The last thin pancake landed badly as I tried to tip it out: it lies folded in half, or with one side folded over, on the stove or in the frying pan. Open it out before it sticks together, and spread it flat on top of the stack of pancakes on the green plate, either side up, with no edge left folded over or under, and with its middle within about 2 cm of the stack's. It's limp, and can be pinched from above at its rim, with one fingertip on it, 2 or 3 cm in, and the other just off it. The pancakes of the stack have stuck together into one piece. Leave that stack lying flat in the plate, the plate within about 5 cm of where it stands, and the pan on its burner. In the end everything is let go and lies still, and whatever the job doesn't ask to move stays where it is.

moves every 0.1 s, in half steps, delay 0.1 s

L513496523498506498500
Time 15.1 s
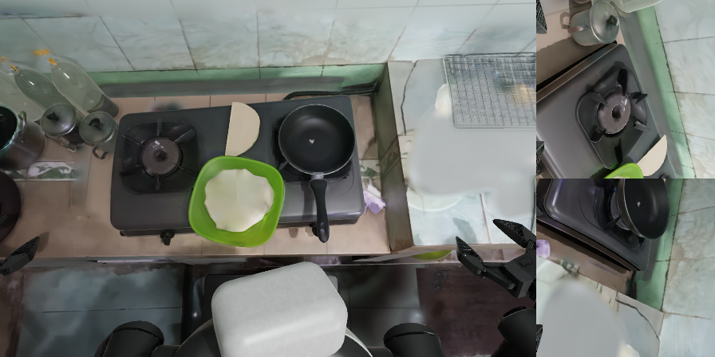C574 R608698282468559574592501539093e595708186 L361700282541559570587497452093e385693184

L526490545494510499500
L550482578488518499500
L567480599482522498500e427424576
L583480605478524503500e428410589
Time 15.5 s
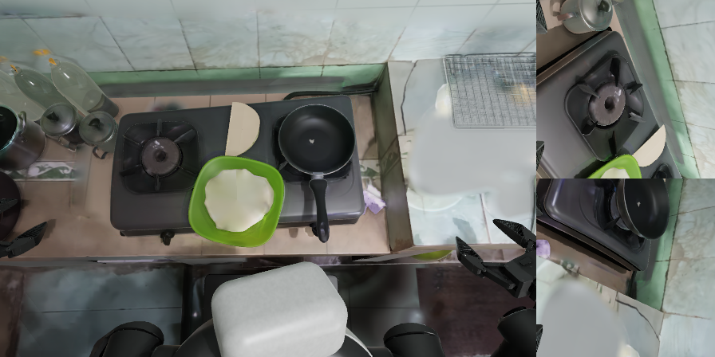C574 R608698282468559574592501539093e595708186 L370697296549563561582491443093e377685193

L584486596474522505500
L596490589479518507500
L599492585481514506500
L607496567486508504500
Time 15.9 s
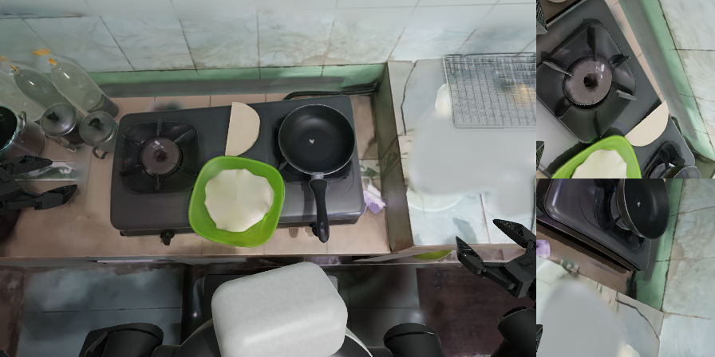C574 R608698282468559574592501539093e595708186 L389695315554572544575483436093e368669211

L601498554492502503500
L597502536496500499500
L594502525498498496500
L584506512498494498500
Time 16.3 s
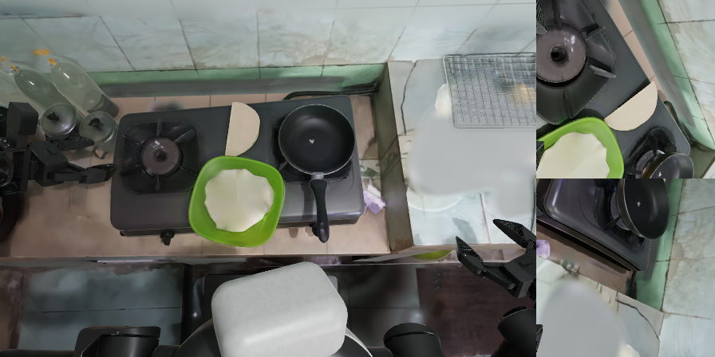C574 R608698282468559574592501539093e595708186 L410695323555573541575480437093e366657222

L581508504498494498500
L578508496498494500500
L571512491496494500500
L567512488494492503500
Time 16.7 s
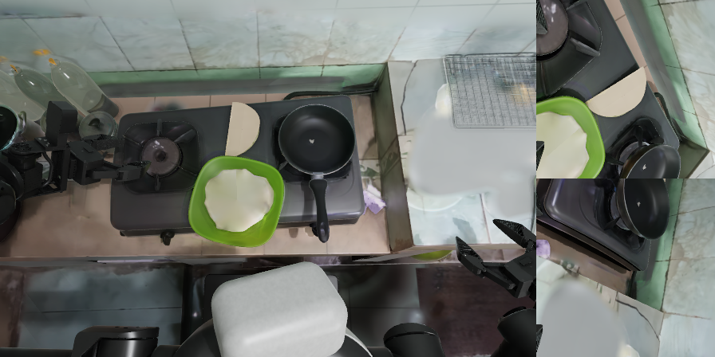C574 R608698282468559574592501539093e595708186 L427696323554572543577477441093e366649224

L563516486493490505500
L561516488495490505500
L558516493495490505500e510452519
L560516499493488505500
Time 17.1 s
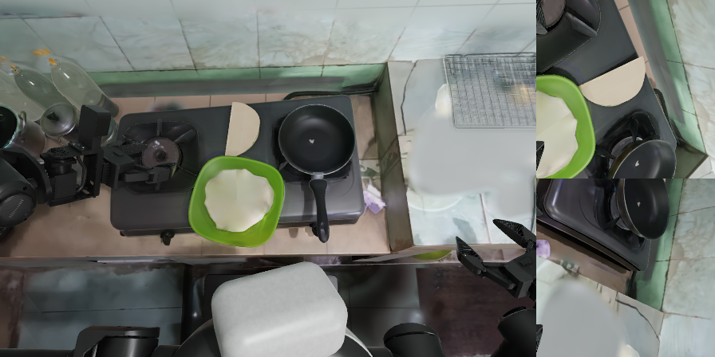C574 R608698282468559574592501539093e595708186 L439698322549575545583477449093e368638228

L563512506493486505500
L568514510491484507500
L572514511491482507500
L577518505488482514500
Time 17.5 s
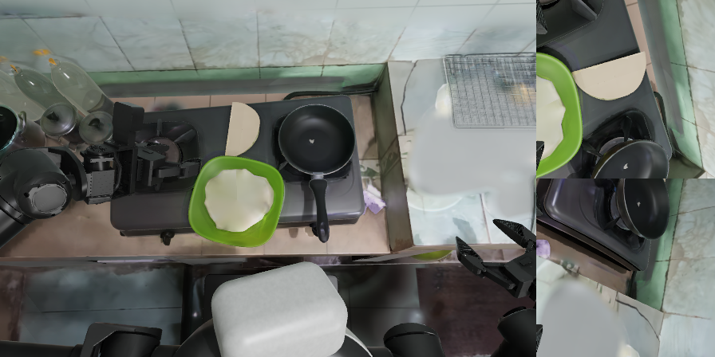C574 R608698282468559574592501539093e595708186 L453699325541579547589476462093e375624237

L580522498482484518500
L565520490484490518500
L547516488488492518500e563458555
L523508493493496511500
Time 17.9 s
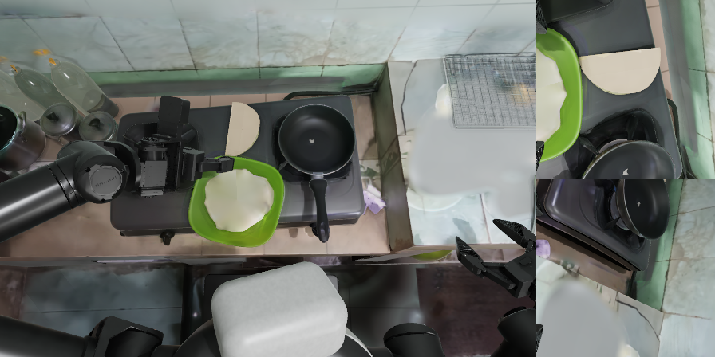C574 R608698282468559574592501539093e595708186 L465703323526588540595483474093e387611249

L512500499
hold
hold
hold
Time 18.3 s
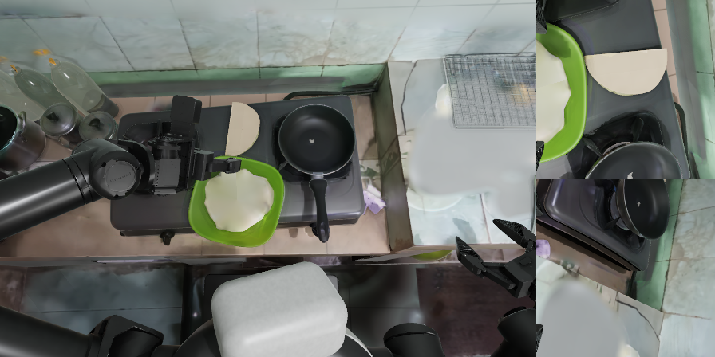C574 R608698282468559574592501539093e595708186 L466703323525588540595485474093e392609253

L508518519500498504493
L517536538501496508493
L527556555501494512484
L534566566504492514487
L537572570502492514480
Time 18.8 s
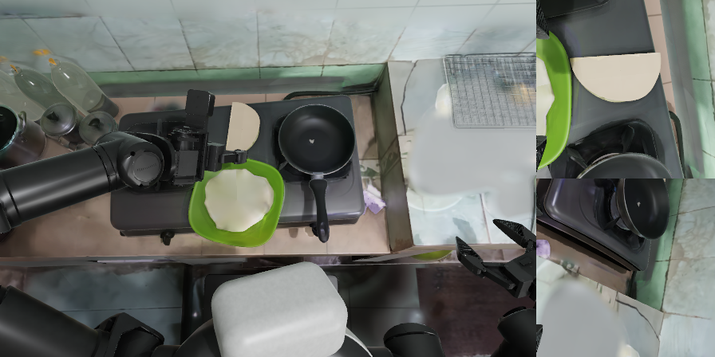C574 R608698282468559574592501539093e595708186 L471712333517589543597492478079e401611263

L537574568502492514485e580544579
L537572572504492514479e578554573
L541572570502492514485
L539572570502492514479
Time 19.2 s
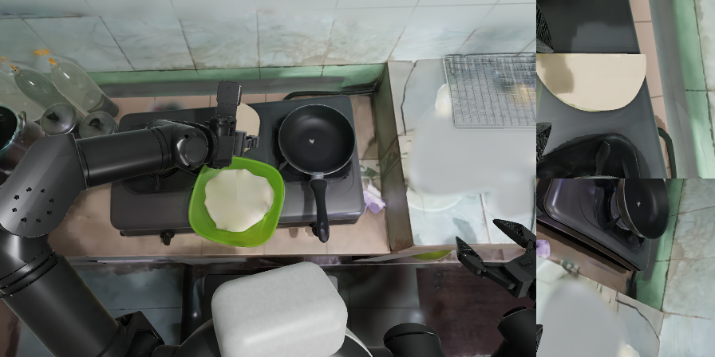C574 R608698282468559574592501539093e595708186 L477727347505589545599502484057e417619277

L537574570504492514485e577584553
L527578557503492512486e554594544
L525582541501494506492
L515576524498498502495
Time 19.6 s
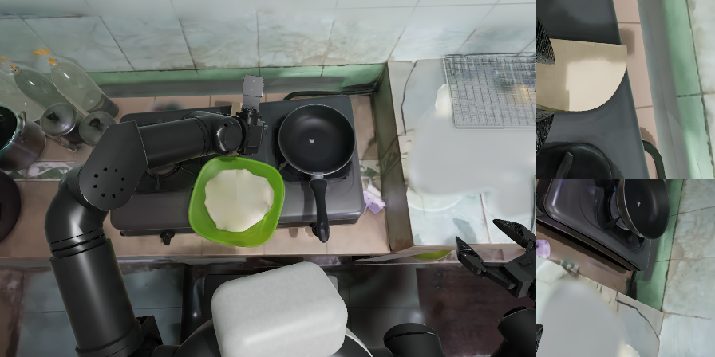C574 R608698282468559574592501539093e595708186 L483742359496588547599510490041e430633286

L506566517e514566512
L497538508e497546506
L502514500
L502498504
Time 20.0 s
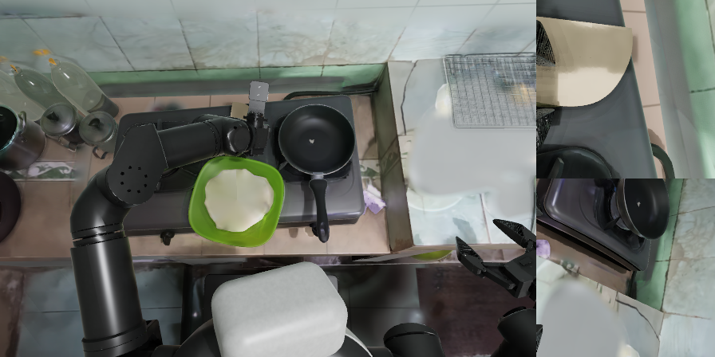C574 R608698282468559574592501539093e595708186 L484750361496589546599511489039e433642288

L499498504
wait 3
L500502502
L500504502
L500506502
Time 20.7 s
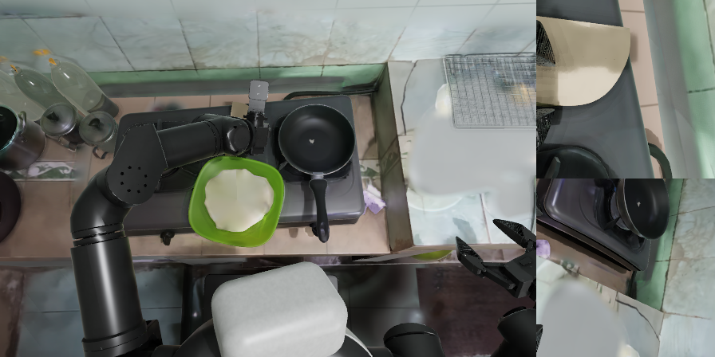C574 R608698282468559574592501539093e595708186 L483750362495589546599511490039e433643288

L502508502e492522501
L502508502e490526501
L502508498
L500506500
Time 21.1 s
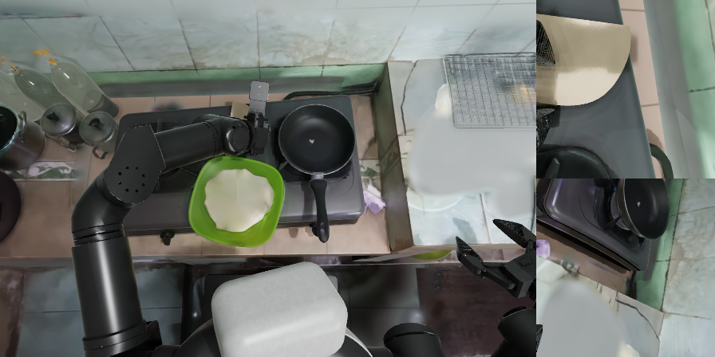C574 R608698282468559574592501539093e595708186 L484752362496589546599511489039e432646288

L500508500
L500508502
L500508502e492522499
L502506500e490524499
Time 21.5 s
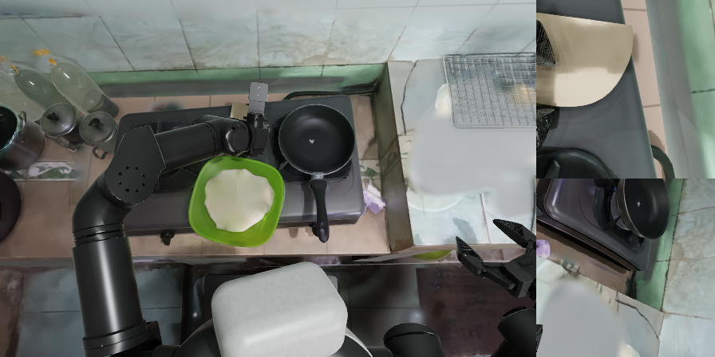C574 R608698282468559574592501539093e595708186 L483753362495588547599511489039e431648288

L504508498
L502508500
L500500500
L500500500
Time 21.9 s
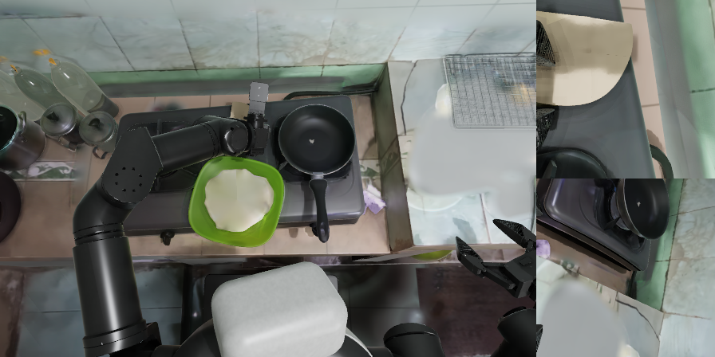C574 R608698282468559574592501539093e595708186 L484753362496588546599510490039e430650288

hold
hold
L502492500
L502482500
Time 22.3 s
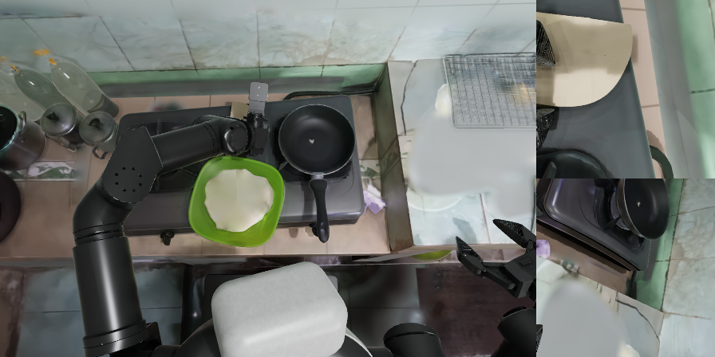C574 R608698282468559574592501539093e595708186 L483753362495589546599511490039e430650288

L502484500
L500492500
hold
hold
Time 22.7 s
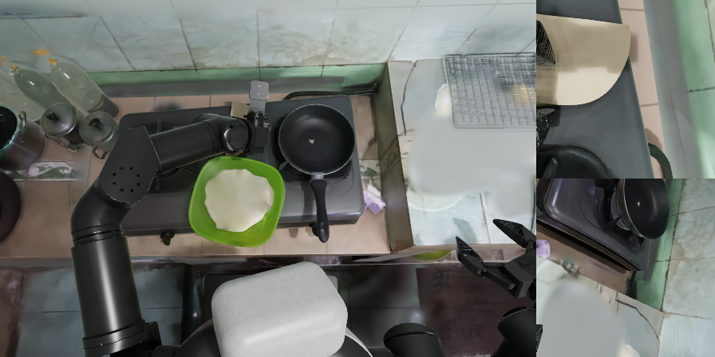C574 R608698282468559574592501539093e595708186 L484751362496589546599511489039e430649288

L500500500500500500462
L500500500500500500462
L500500500500500500471
L500500500500500500490
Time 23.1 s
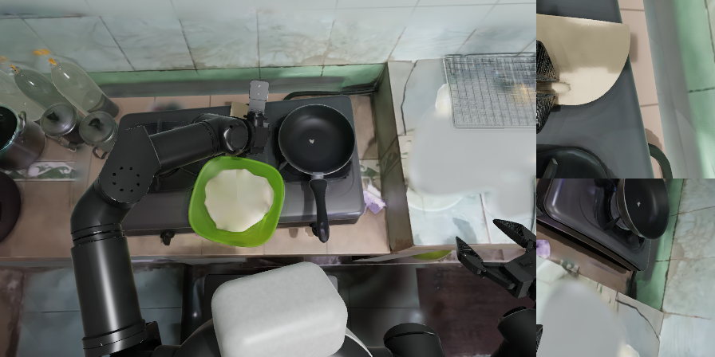C574 R608698282468559574592501539093e595708186 L484751362496589546599511489009e430649288

L500500500500500500492
L500500500500500500492
L500500500500500500492
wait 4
L496472500
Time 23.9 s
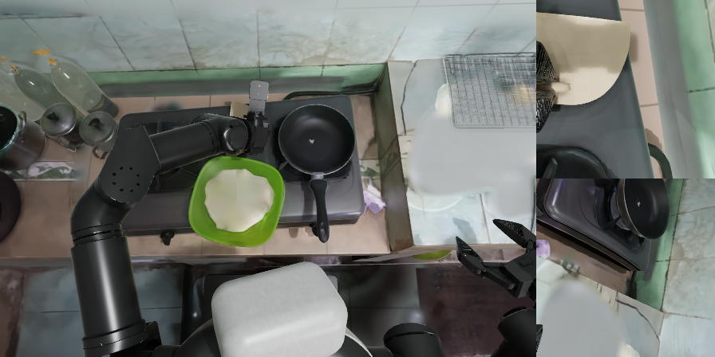C574 R608698282468559574592501539093e595708186 L484751362496589546599511489009e429647288

L494446501
L491408505
L491388505
L493376507e470448486
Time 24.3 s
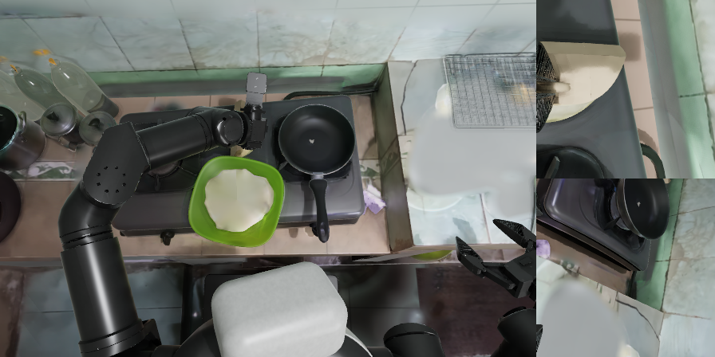C574 R608698282468559574592501539093e595708186 L482737362495589545599511489009e426641287

L497376506e474452485
L498378498
L496376497
L478384483504498498492
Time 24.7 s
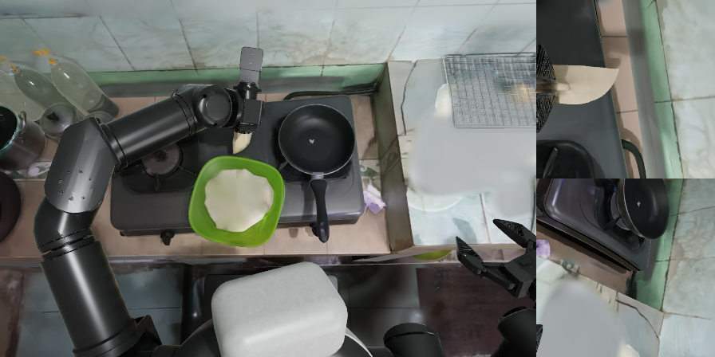C574 R608698282468559574592501539093e595708186 L480713361495589545599511489009e420630283

L464396468
L448416450501498496492
L440430441501498496492
L429450432501496496492e405498445
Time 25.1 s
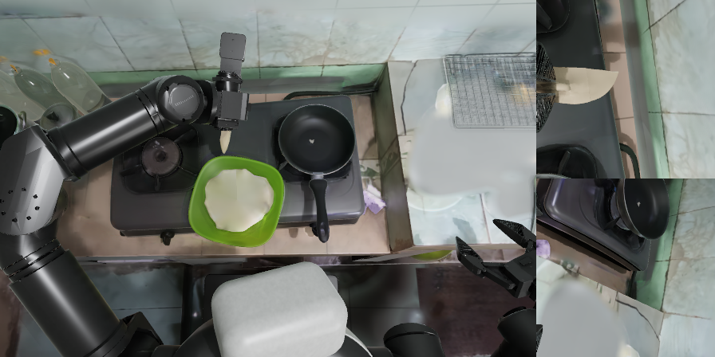C574 R608698282468559574592501539093e595708186 L470696352496589546599509491009e408623275

L426462426500496496492e402508440
L424478421499496494492
L422486421501496494492
L420500419501496494492
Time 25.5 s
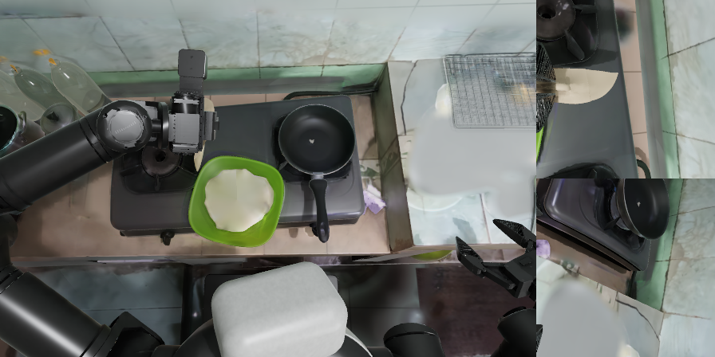C574 R608698282468559574592501539093e595708186 L455690336497589546600506494009e389625261

L420508419499496494492
L422518421500496496492
L426522424500496496492
L435530433500496496492
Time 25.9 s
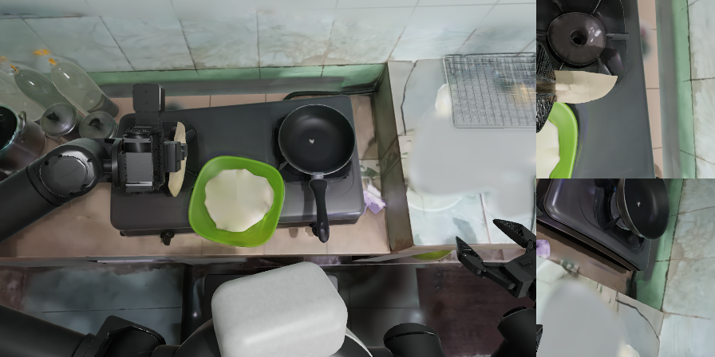C574 R608698282468559574592501539093e595708186 L440693321499589546600503497009e375634245

L443532443
L454534453500498496492
L463534462
L473530473
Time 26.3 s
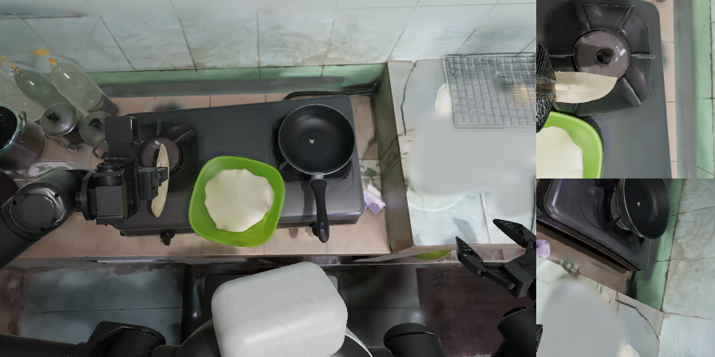C574 R608698282468559574592501539093e595708186 L430699311500589546600501499009e368644232

L481526478500498498492
L490518487
L495514491
L498508496
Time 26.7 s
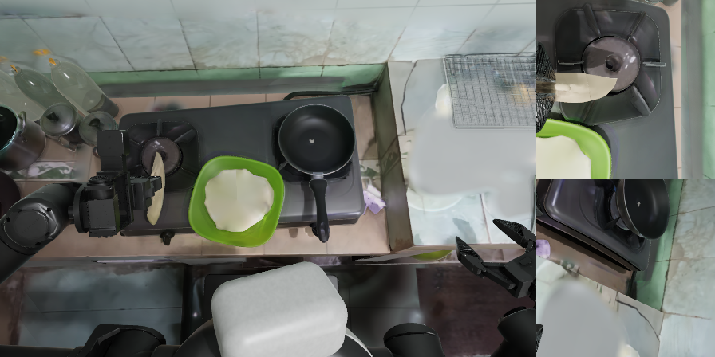C574 R608698282468559574592501539093e595708186 L427703309500589546600500500009e366648227

L500504498
hold
hold
hold
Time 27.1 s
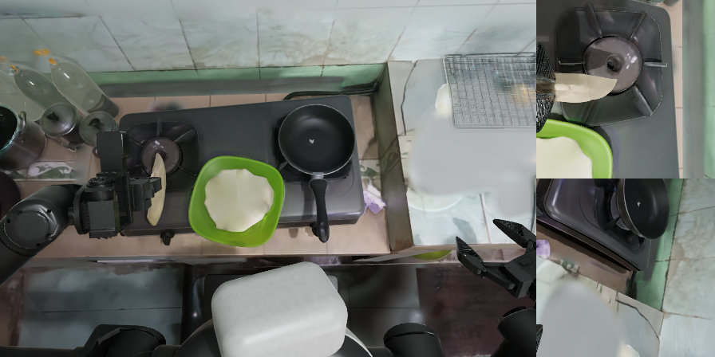C574 R608698282468559574592501539093e595708186 L427703308500589546600500500009e366648226

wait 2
L508506499
L516512500
L532524500
L544530499
L564538496
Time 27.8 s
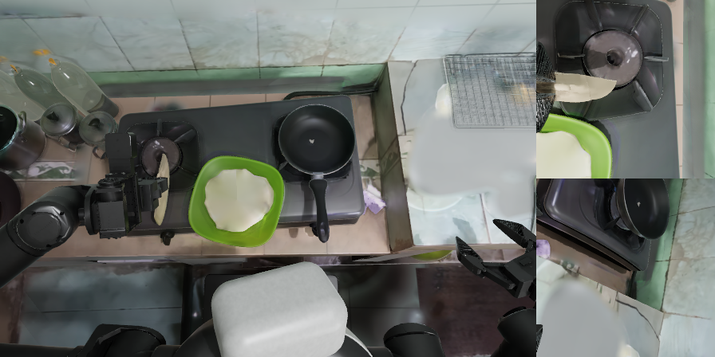C574 R608698282468559574592501539093e595708186 L432707309500589546600500500009e367646231

L576540497496502500492
L592538493
L600532496
L604534493
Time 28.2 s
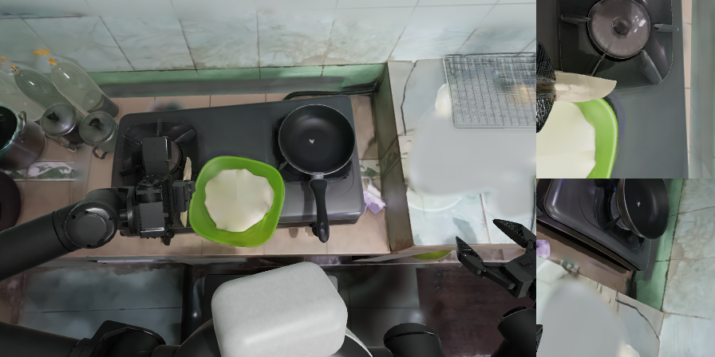C574 R608698282468559574592501539093e595708186 L449714309500589545600499501009e374641245

L602540493
L596550492e584476607
L594556492e593486601
L584562494
